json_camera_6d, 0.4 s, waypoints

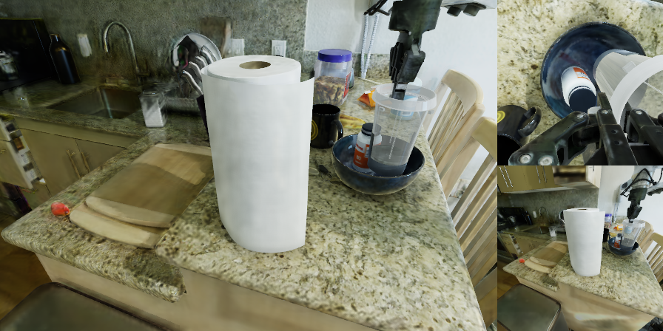R 289 -137 570, 1 90 43, -20 43 -88, 12. Camera 383, -2 -85 -53
{"arm": {"position": [0.289, -0.137, 0.570], "rotation": [0.979, 0.077, -0.190, -0.205, 0.428, -0.880], "gripper": 0.012}}

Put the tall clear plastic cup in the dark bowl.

{"arm": {"position": [0.287, -0.115, 0.588], "rotation": [0.979, 0.088, -0.182, -0.202, 0.438, -0.876], "gripper": 0.000}}
